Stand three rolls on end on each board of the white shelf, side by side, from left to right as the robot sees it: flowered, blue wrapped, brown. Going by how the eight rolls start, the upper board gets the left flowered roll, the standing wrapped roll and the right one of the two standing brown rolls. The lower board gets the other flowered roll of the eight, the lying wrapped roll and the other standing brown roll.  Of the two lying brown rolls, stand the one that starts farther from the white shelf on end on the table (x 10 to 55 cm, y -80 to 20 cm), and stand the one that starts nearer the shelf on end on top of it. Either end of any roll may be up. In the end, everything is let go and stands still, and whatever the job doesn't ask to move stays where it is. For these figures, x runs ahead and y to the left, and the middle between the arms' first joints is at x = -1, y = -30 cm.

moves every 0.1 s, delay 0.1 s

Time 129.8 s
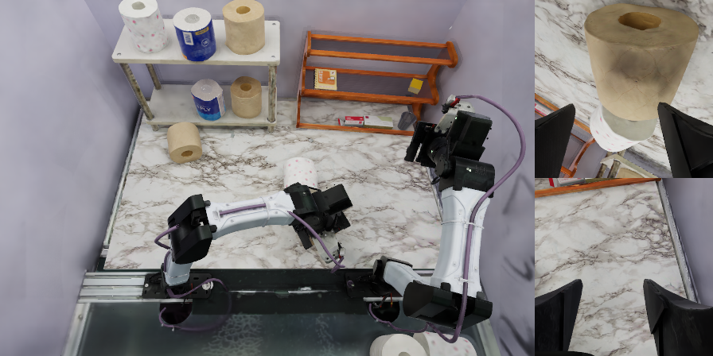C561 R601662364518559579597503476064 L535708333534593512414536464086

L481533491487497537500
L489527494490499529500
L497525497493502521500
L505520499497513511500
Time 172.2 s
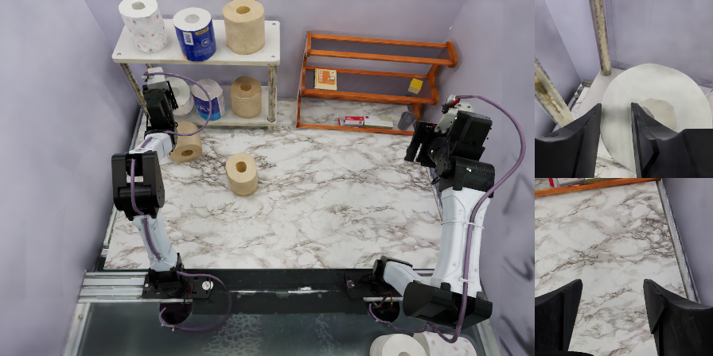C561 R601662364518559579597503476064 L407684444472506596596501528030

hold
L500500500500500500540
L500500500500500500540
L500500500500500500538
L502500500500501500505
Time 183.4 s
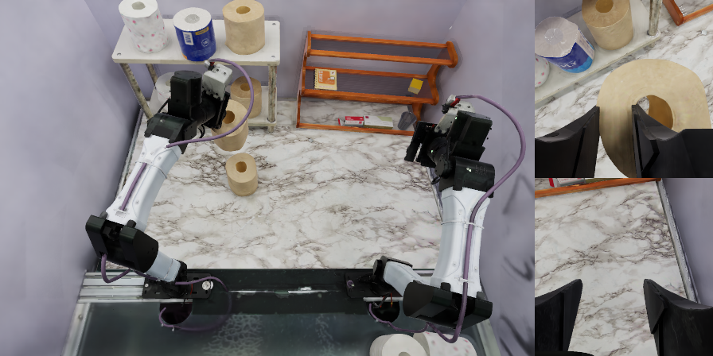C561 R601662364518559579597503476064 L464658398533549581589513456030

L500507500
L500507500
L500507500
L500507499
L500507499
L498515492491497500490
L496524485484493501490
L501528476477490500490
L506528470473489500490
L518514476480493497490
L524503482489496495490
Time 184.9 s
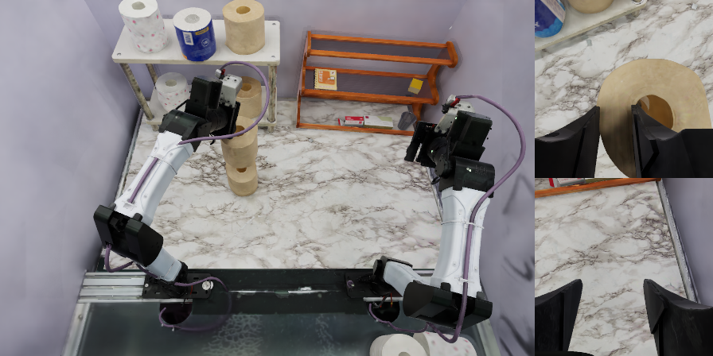C561 R601662364518559579597503476064 L470673391528566570592501462030

L502527497503500499490
L503514498504501498490
L502505497504501498490
L501506494502501499490
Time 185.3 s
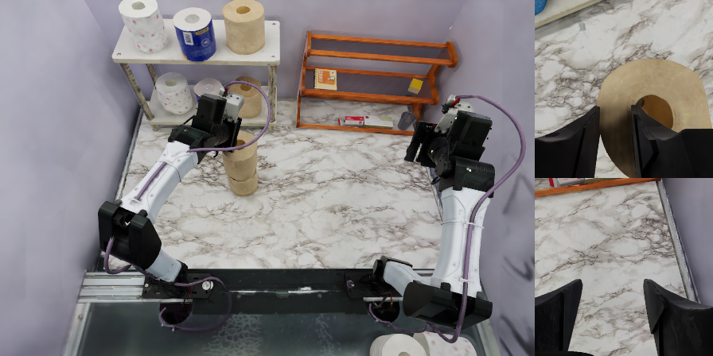C561 R601662364518559579597503476064 L470683390527568568592501462030

L501505493
L501504493
L501503494
L501503494
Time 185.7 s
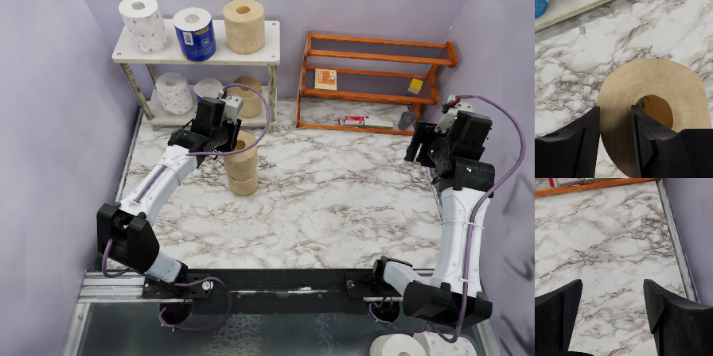C561 R601662364518559579597503476064 L470684390528566570592501462030

L501503494
L501503493
L501503494
L501503494
L501503495
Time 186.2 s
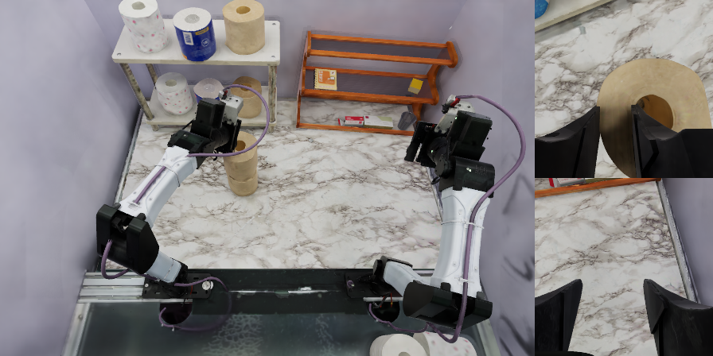C561 R601662364518559579597503476064 L470684390528565570592501462030

L500503496
L500503496
L500503497
L500503497
L499503497
L499503497
L499503497
L499503497
L499503497
L499503498
L500503498
L500503498
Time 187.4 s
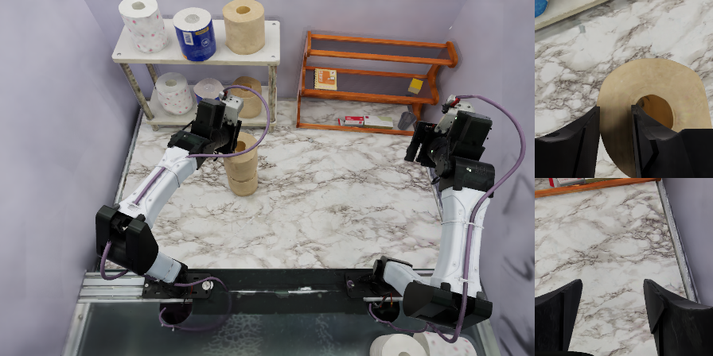C561 R601662364518559579597503476064 L470684389528566570592502462030

L500502498
L500502499
L500502499
L500502499
L500502499
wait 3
L497501501499500500526
L495501502499500500526
L495501502499500500525
L496501503
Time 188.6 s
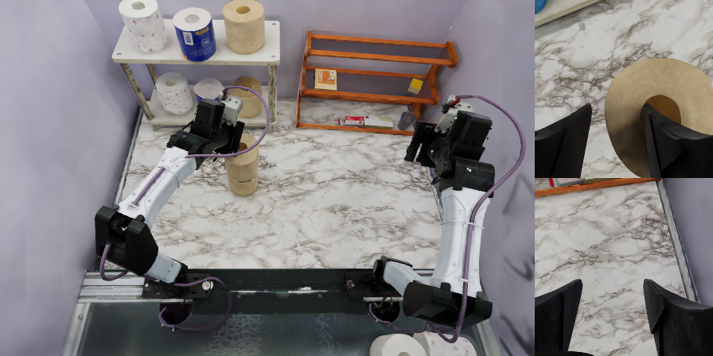C561 R601662364518559579597503476064 L469684388528567569592501462054

L498500505
L498498507
L498497509503499500500
L498496510504499500500
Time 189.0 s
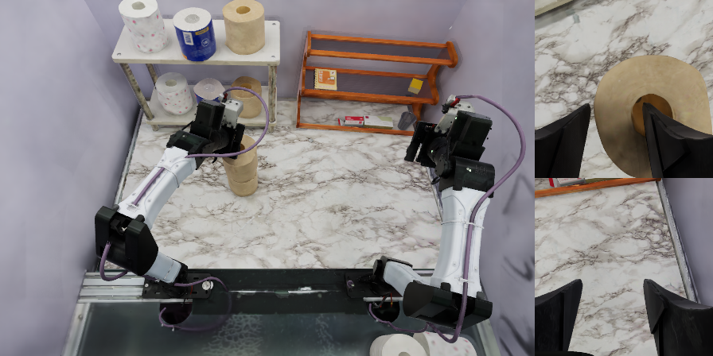C561 R601662364518559579597503476064 L469685386529569566592500460054

L498496510504499500500
L499496509504499500500
L499496509504499500500
L499496509504499500500
L499497507503499500500
L499497505
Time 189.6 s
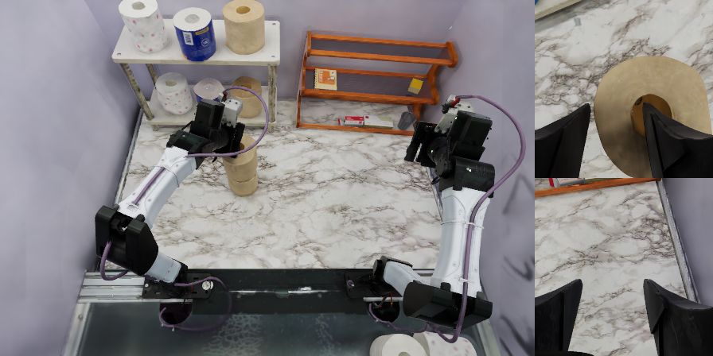C561 R601662364518559579597503476064 L469685388529568568592500461054

L500498503
hold
hold
hold
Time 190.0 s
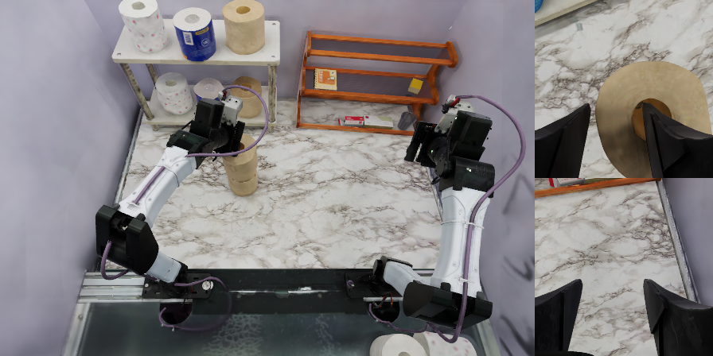C561 R601662364518559579597503476064 L470685389529567569592500461054

hold
hold
L498497495497500501500
L497494490494501502500
L497480490495501502500
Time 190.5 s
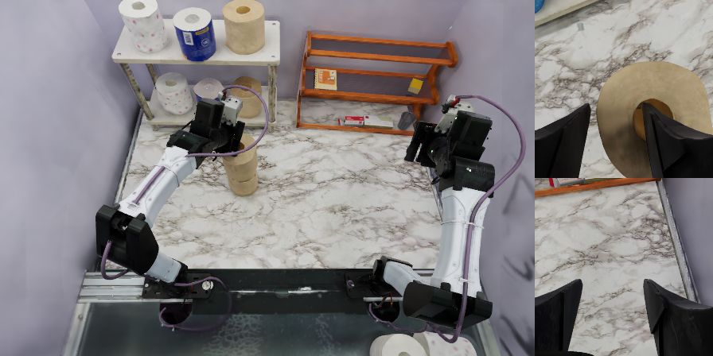C561 R601662364518559579597503476064 L469685388529567568592500461054

L497466492496500502500
L500459498500500500500
L501460501502500499500
L500478499
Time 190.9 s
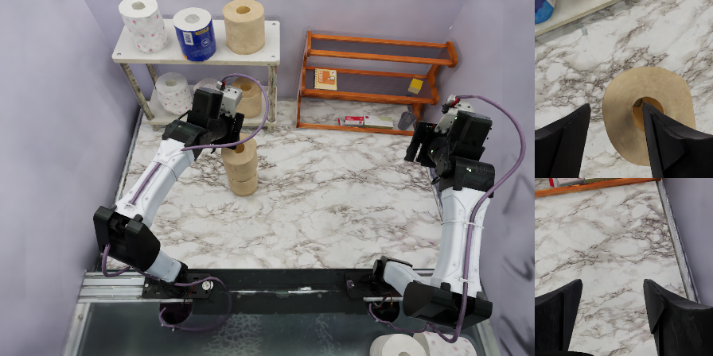C561 R601662364518559579597503476064 L470675389529566569592501461054

L499491496
L498499494497500501500
L498500494
L499497495
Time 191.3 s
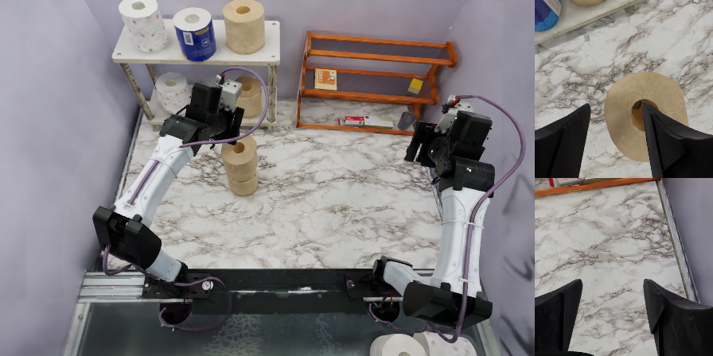C561 R601662364518559579597503476064 L470672390529566570592501461054

L499497495
L499496496
L500496498
L500497499
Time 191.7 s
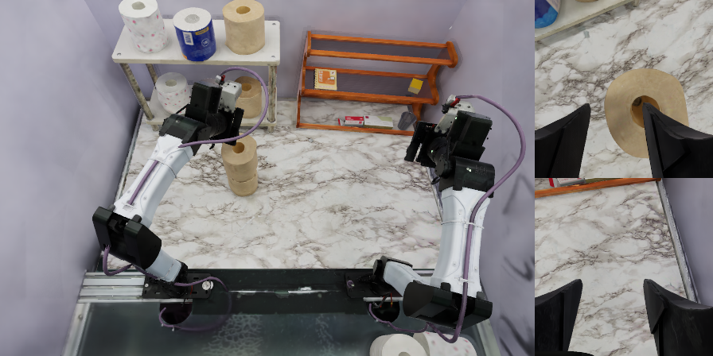C561 R601662364518559579597503476064 L469671389528567569592501461054

hold
hold
hold
hold
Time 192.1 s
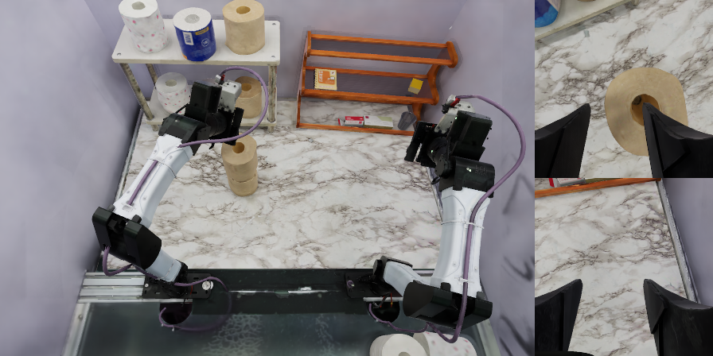C561 R601662364518559579597503476064 L469671389528567569592501461054

L498495496498500500509
L496492492495500501509
L481484490495497500507
L466481489496493499500
L441483487498487497500
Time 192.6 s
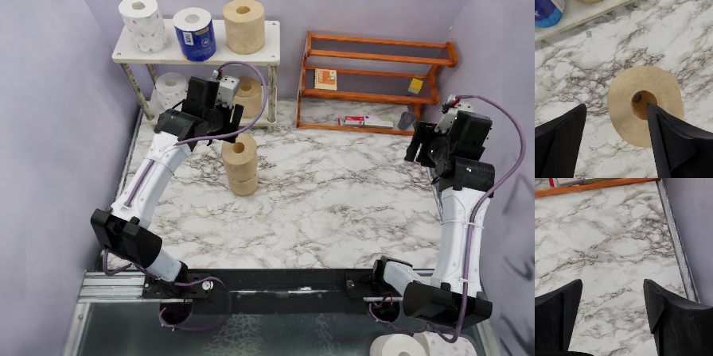C561 R601662364518559579597503476064 L467666388527567569593501463063

L426481483502483496500
L417474476508479495500
L414474470512478496500
L420482465512478499500
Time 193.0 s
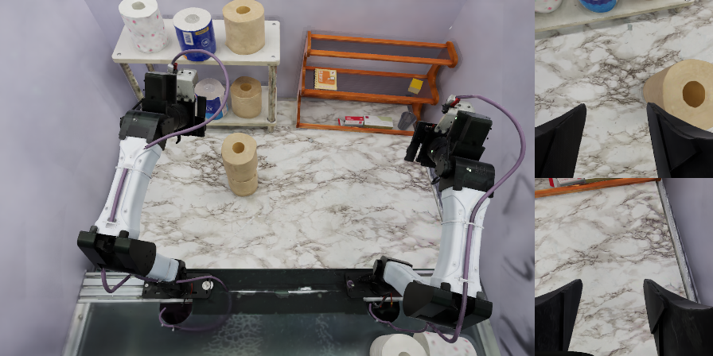C561 R601662364518559579597503476064 L442659386513564576599499485063

L424488467512478501500
L439493472510481502500
L449496476508483503500
L467499483506489502500
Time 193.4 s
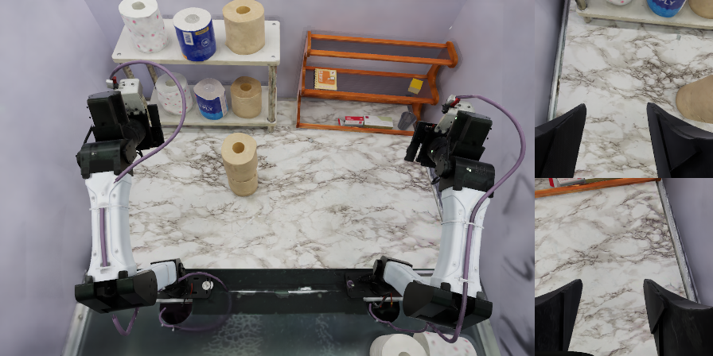C561 R601662364518559579597503476064 L416653374490555583599500512063

L478503488504493502500
L489505495502497501500
L495506500
L499505503
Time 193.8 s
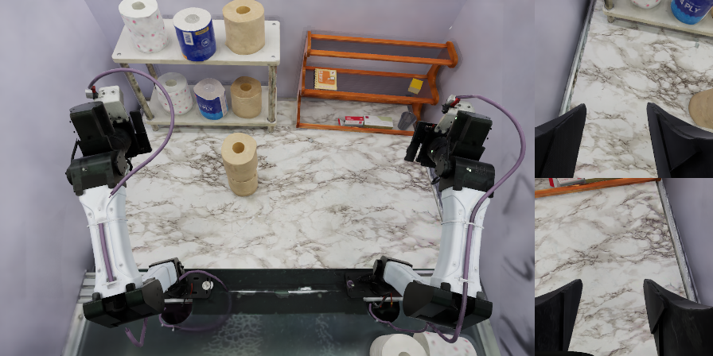C561 R601662364518559579597503476064 L409652369482553583598500521063

L499506504
L499506504
L499506504
L500505503
L501500502
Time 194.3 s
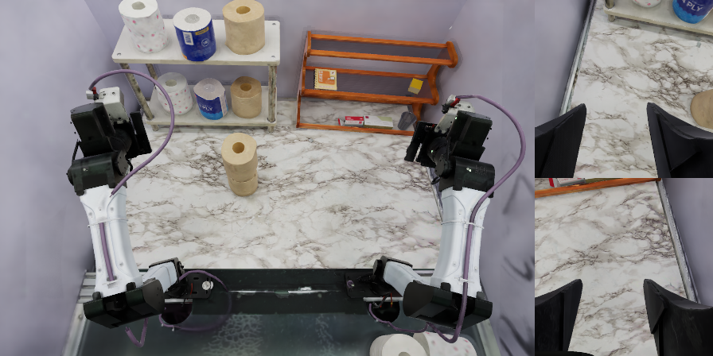C561 R601662364518559579597503476064 L409654369482553583598501521063

L501497502
L501497501
hold
hold
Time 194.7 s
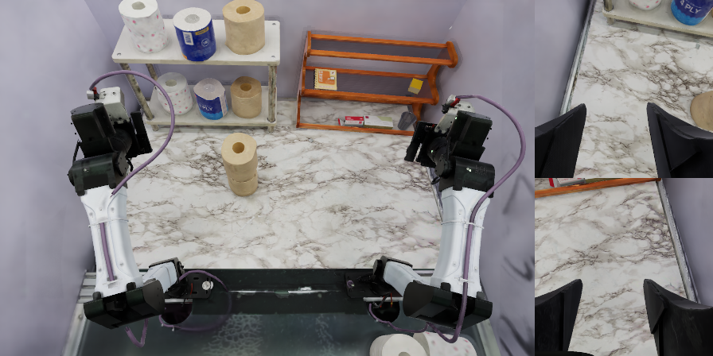C561 R601662364518559579597503476064 L409653370483552584598501520063

hold
hold
hold
hold
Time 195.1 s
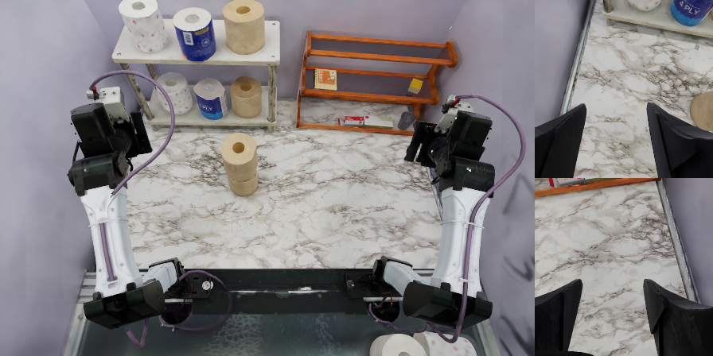C561 R601662364518559579597503476064 L409653370483551584598501520063

hold
hold
hold
hold
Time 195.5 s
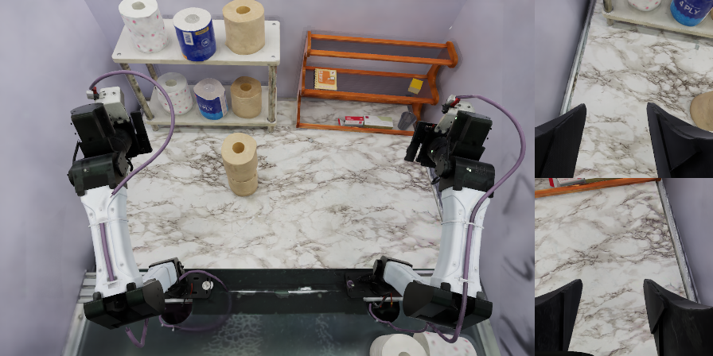C561 R601662364518559579597503476064 L409653370483551584598501520063

hold
hold
hold
hold
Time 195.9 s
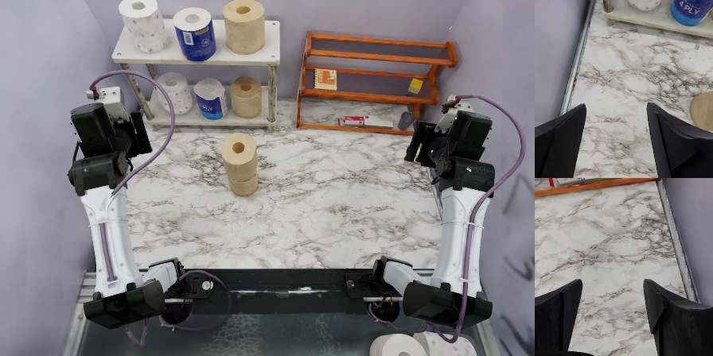C561 R601662364518559579597503476064 L409653370483551584598501520063

done
